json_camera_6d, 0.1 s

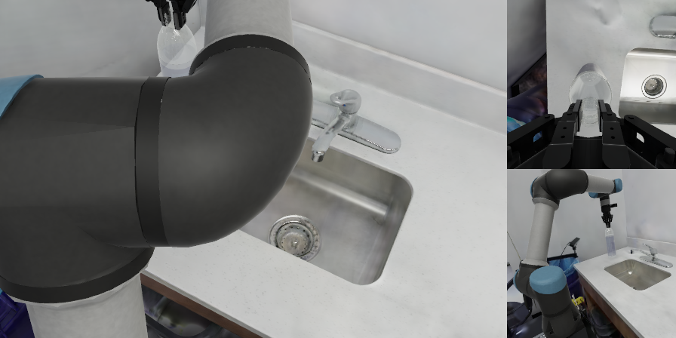R -138 -260 824, -1 58 82, 91 34 -23, 18. Camera 818, 1 -57 -82
{"arm": {"position": [-0.138, -0.260, 0.824], "rotation": [0.411, -0.742, 0.529, 0.912, 0.339, -0.233], "gripper": 0.018}}

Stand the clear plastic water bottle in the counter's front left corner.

{"arm": {"position": [-0.168, -0.239, 0.786], "rotation": [0.412, -0.745, 0.525, 0.911, 0.340, -0.234], "gripper": 0.000}}
